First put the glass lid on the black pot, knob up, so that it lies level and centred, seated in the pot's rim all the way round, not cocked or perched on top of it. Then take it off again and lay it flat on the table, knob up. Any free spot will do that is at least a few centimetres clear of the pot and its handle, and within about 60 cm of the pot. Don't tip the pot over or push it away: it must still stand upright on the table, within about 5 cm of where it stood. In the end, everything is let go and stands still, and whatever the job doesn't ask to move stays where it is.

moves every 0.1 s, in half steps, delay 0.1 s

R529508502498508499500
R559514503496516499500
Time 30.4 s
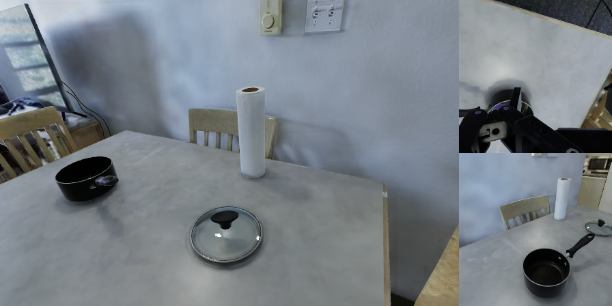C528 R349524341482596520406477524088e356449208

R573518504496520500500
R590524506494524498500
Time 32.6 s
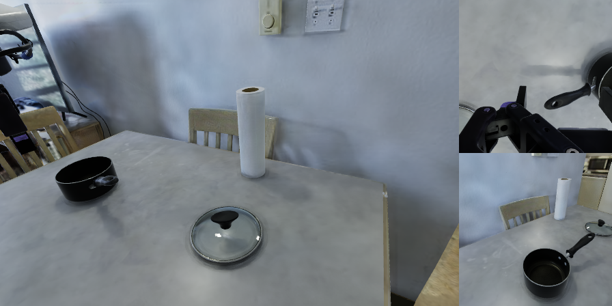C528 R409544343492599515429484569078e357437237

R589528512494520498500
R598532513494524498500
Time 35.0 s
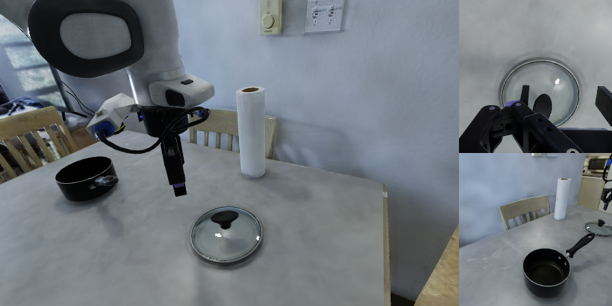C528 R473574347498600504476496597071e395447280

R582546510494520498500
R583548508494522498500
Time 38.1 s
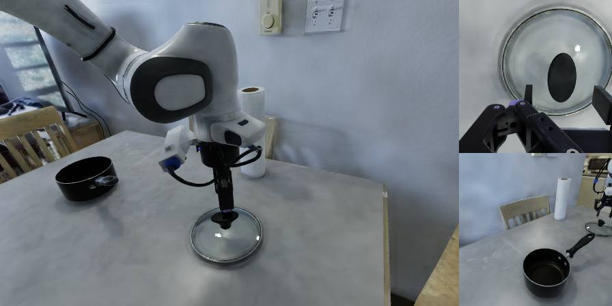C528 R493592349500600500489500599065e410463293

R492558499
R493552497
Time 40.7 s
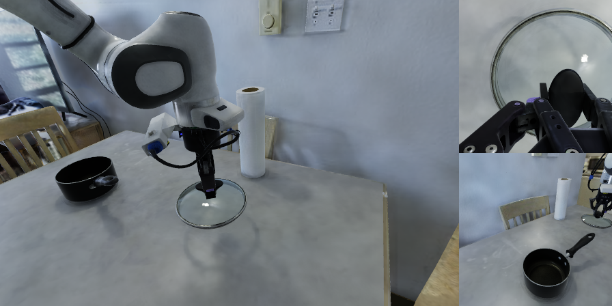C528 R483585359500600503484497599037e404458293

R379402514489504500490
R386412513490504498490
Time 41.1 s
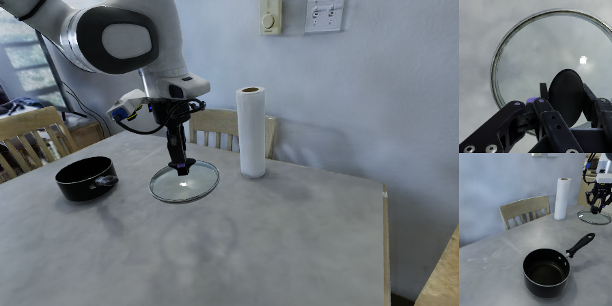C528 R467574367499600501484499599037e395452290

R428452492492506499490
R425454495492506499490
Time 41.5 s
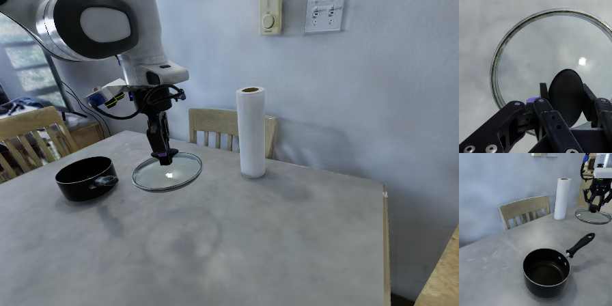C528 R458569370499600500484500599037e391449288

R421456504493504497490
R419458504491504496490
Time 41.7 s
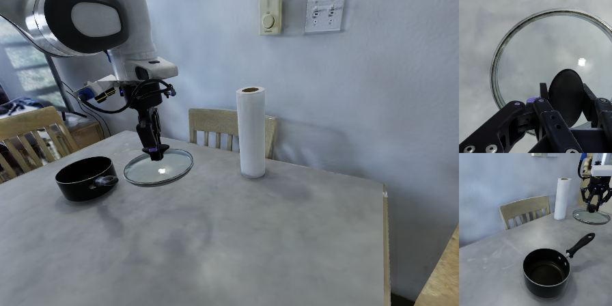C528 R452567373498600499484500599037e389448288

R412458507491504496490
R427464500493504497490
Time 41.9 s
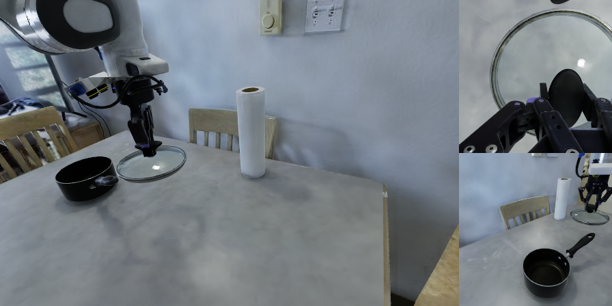C528 R447566376498600499484501599037e387447288

R425466501493506497490
R422470503491506496490
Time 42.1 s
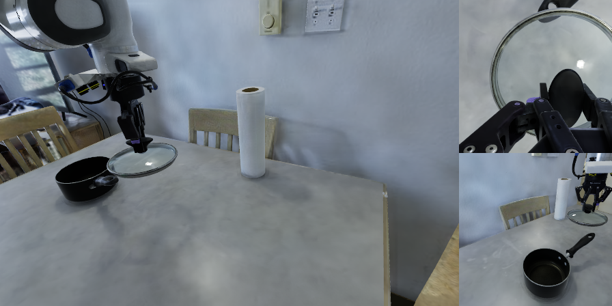C528 R441564378498600498484501599037e385447287

R414470506491506496490
R429474501491504496490
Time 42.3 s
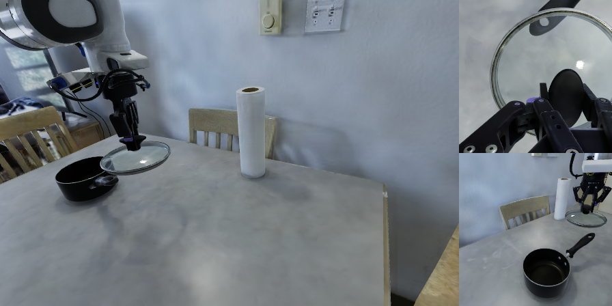C528 R436564380498600498484502599037e384446288

R428476505493504497490
R427478507493504497490
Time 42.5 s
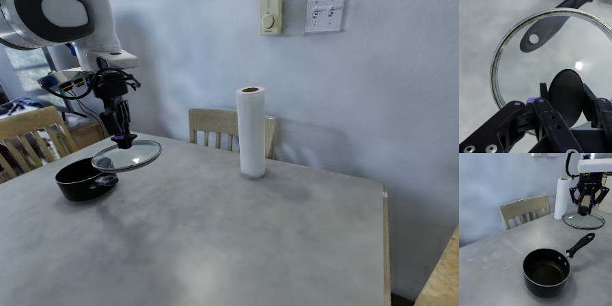C528 R430563383498600497484503599037e382446288

R421480511491506496490
R436480506491506495490
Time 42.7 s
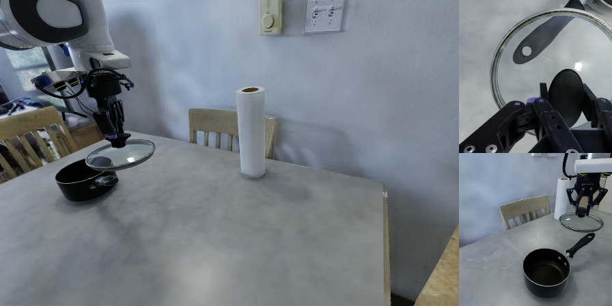C528 R424563385497600497484503599037e381446288

R434484511491504495490
R432488515491504495490
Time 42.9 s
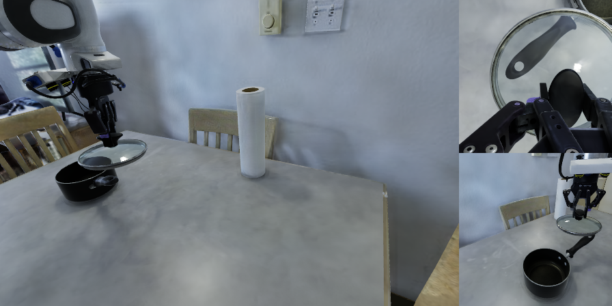C528 R418563387497600496484503599037e380446289

R426492521491504495490
R443494515491506495490
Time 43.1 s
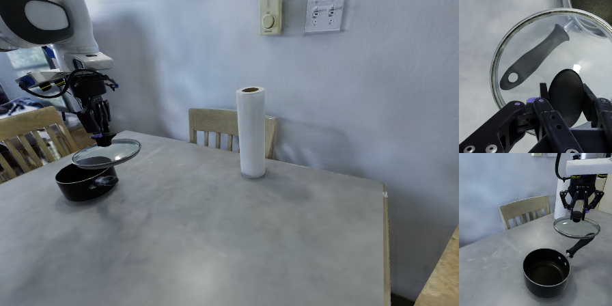C528 R413564389497600496484504599037e379446289

R442502519491506495490
R440508522491506495490
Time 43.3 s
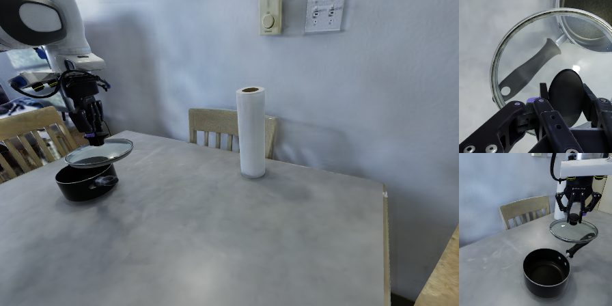C528 R407564391497600495484504599037e377447290

R434512528491504495490
R447508523491504495490
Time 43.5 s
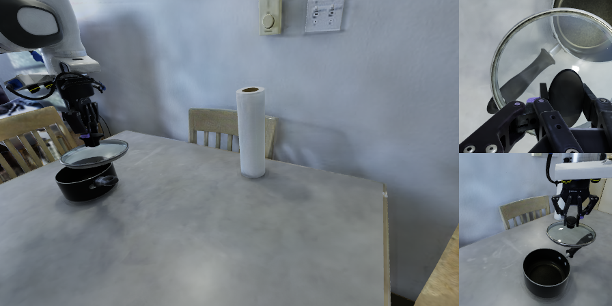C528 R402565393497600495484505599037e377447292

R445512526491504495490
R445514526491504495490
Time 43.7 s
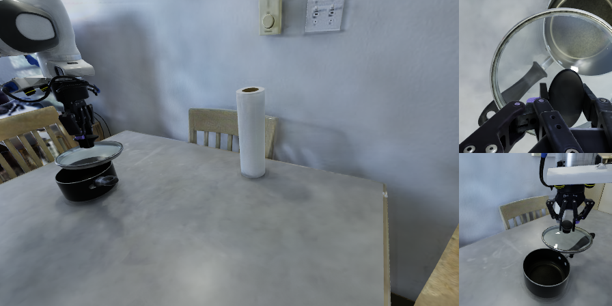C528 R397567396497600494484505599037e376449294

R443516527492504493490
R448514523492504493490
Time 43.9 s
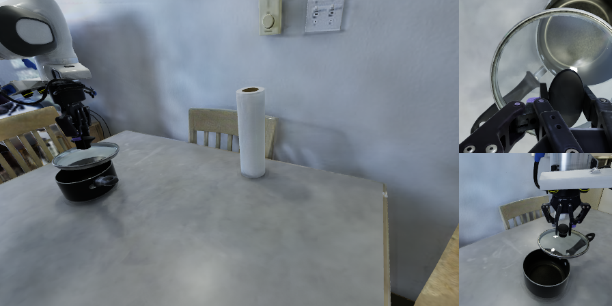C528 R392569398496600494484506599037e375450296

R456512520492506493490
R466508517492506493490
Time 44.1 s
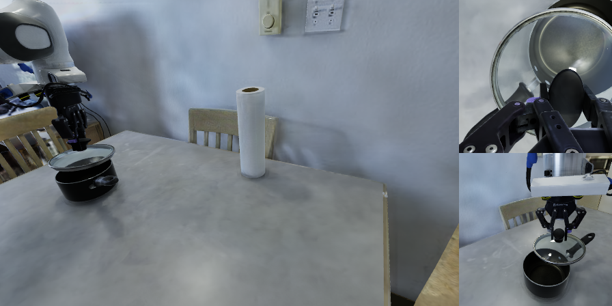C528 R387571400496600493484506598037e374451298

R475506514494504493490
R481502510494504493490
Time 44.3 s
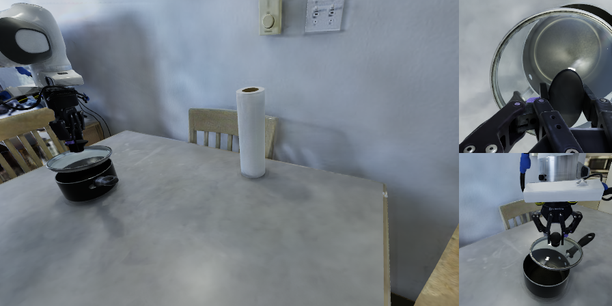C528 R384573402496600493484507598037e373453300

R485500505494504493490
R488498504494504493490
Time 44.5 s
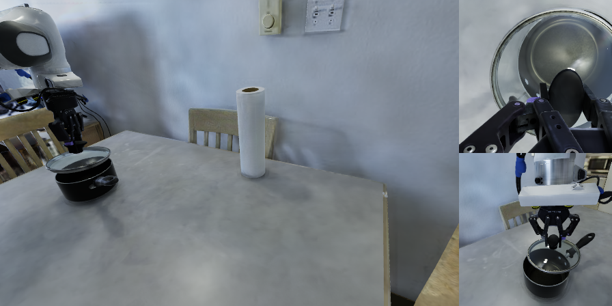C528 R382574403496600492484507598037e373454302

R488496504494504493490
R489496502494504493490
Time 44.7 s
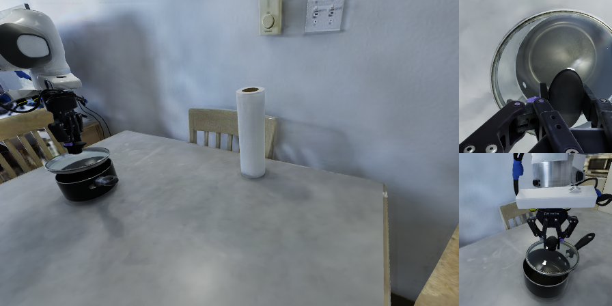C528 R381575404496600492484507598037e373454302

R489496502494504493490
R491494501494504493490
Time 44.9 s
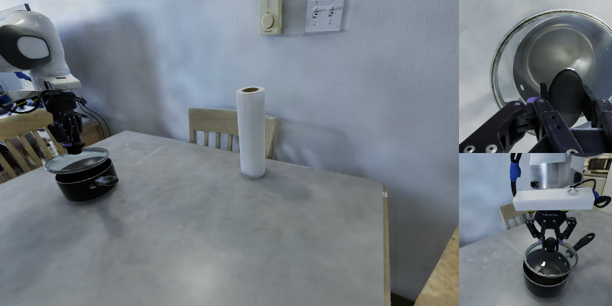C528 R380576404496600492484507598037e372455303

R496492499495504492490
R500490496495504492490
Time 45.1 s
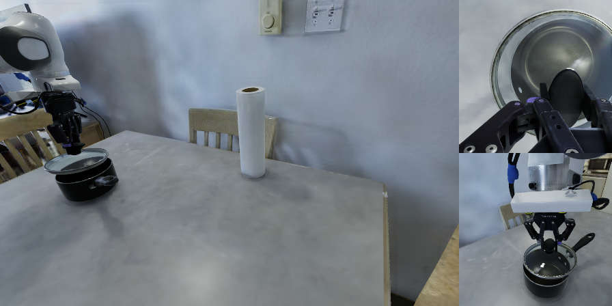C528 R379576405496600492484507598037e372455304

R502488494495504492490
R505486493494504493490
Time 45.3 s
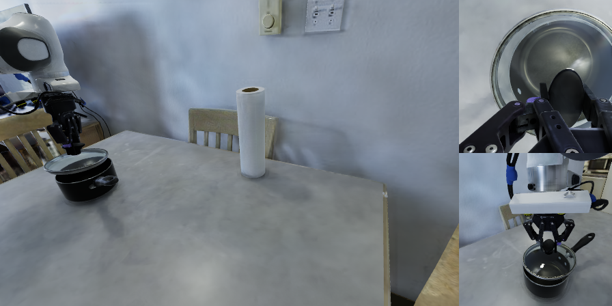C528 R378576405496600492484507598037e372456304

R505486493494504493490
R504488495496504494490
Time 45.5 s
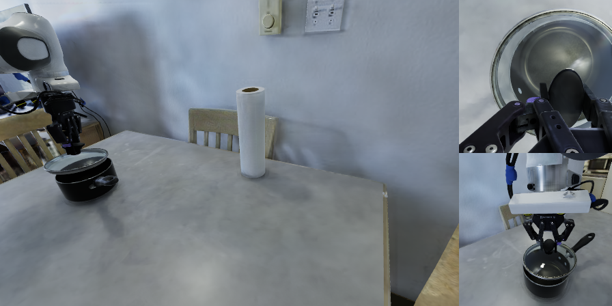C528 R378576405497600491484508598037e372456304

R502492494498502495490
R502496494
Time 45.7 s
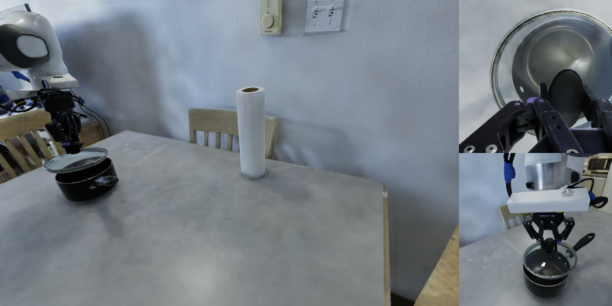C528 R378575405498600490485509598037e372456304

R502498494
R504498495
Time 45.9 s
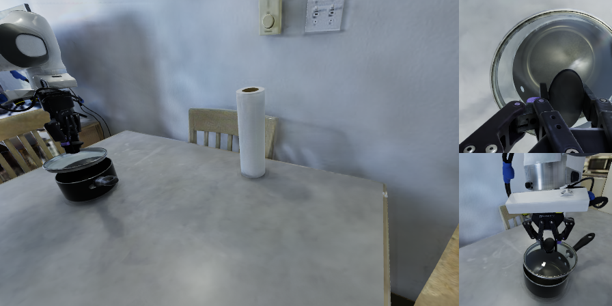C528 R378575405499599490486510598037e372456304

R503498497
R503498497
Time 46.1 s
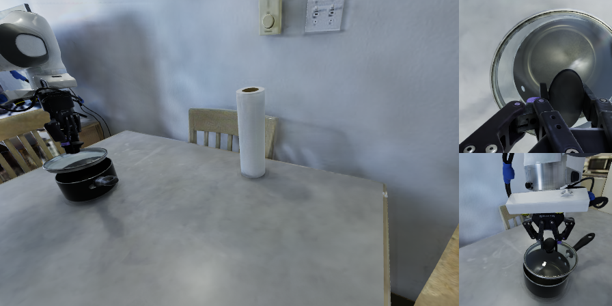C528 R378575405499599490486510598037e371456304

R501496498
R499496497
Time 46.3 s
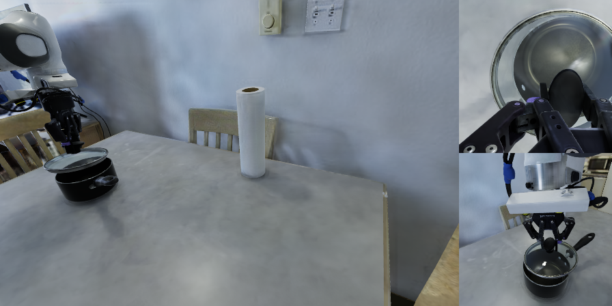C528 R379575405499599490486510599037e371456304

R499496497
R499498497
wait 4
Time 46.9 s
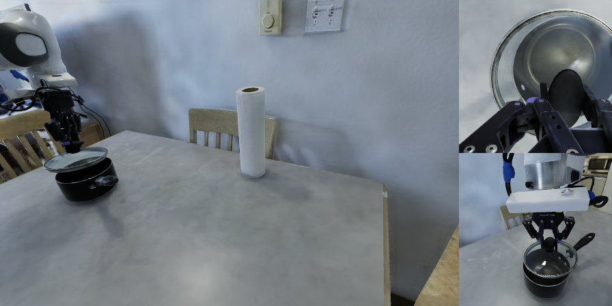C528 R379575405500599490486510599037e371455304

hold
R497516501
R498532506
R498540506
R499548508
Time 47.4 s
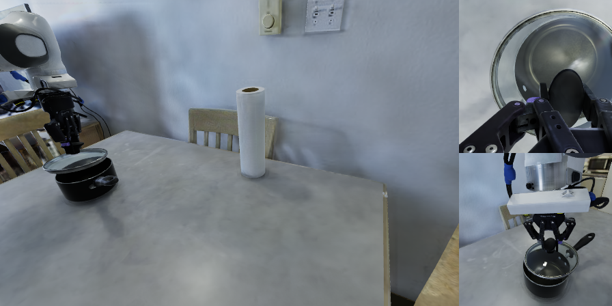C528 R379576404499599489486511598037e371456304

R499548513
R499544519
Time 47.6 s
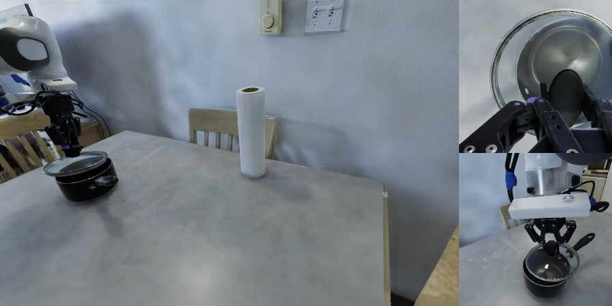C528 R378578403499599488486512598037e371456305

R500536522
R502528524
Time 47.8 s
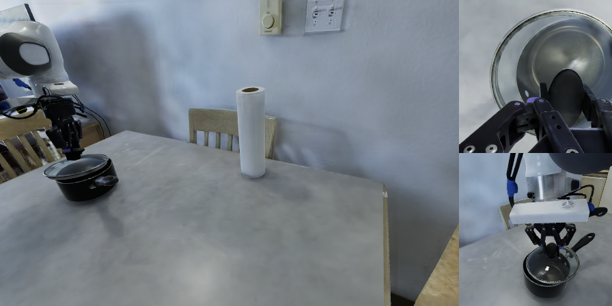C528 R378580403499599487486512598037e371457306

R502522529
R502520533
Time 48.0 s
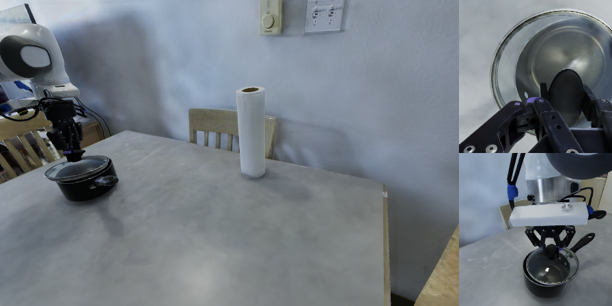C528 R378581403499599487486512598037e371457306

R501518537506500500490
R502518539509500499490
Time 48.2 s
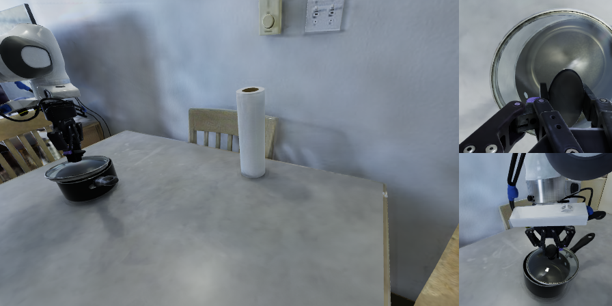C528 R378581403499599487486512598037e371458306

R502522535513500501490
R501524530515500499490
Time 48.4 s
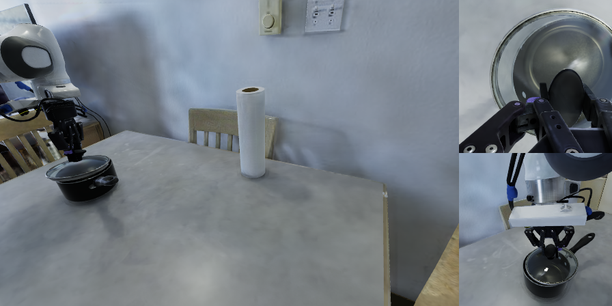C528 R378581404499599488486511598037e371458306

R500528523517500500490
R499528515517500500490
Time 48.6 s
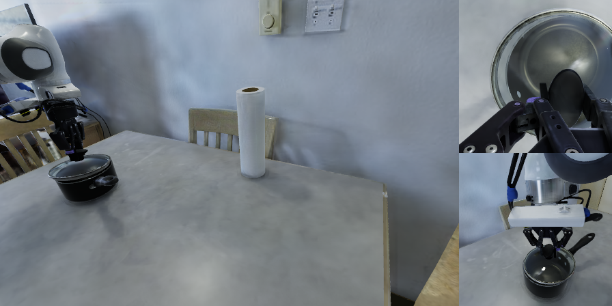C528 R379582405500600491486509599037e371458307

R499526508515500499490
R500520504515500499490
